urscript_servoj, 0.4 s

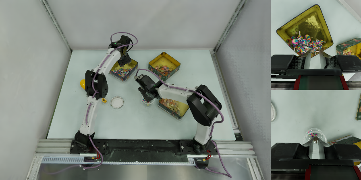R joints 46 106 68 -25 11 9, 297 -34 52, 45 19 -87, 54 -84 9, 19. L joints -21 144 139 -59 -13 -45, 536 119 97, 48 6 -87, 42 -89 17, 31. Camera -179 13 951, 51 3 -86, 2 -100 -3
servoj([0.7978, 1.8417, 1.1854, -0.4380, 0.1873, 0.1657]) # right
rq_move(199) # right
servoj([-0.3749, 2.5195, 2.4303, -1.0372, -0.2335, -0.7860]) # left
rq_move(166) # left

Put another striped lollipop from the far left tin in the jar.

servoj([0.7943, 1.7312, 1.1552, -0.4386, 0.1832, 0.1662]) # right
rq_move(156) # right
servoj([-0.3734, 2.5407, 2.4279, -1.0316, -0.2310, -0.7857]) # left
rq_move(164) # left
